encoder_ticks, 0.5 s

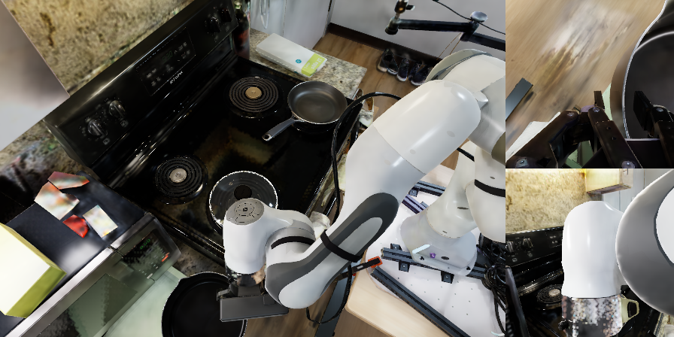R joints 22 22 26 -120 21 145 84, 369 491 73, -20 34 -92, 80 59 4, 35. Camera 312 557 882, 27 -46 -85, -86 -51 0
2299,2295,2348,683,2283,3695,3007,35

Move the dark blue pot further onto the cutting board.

2303,2301,2345,685,2280,3699,3009,35
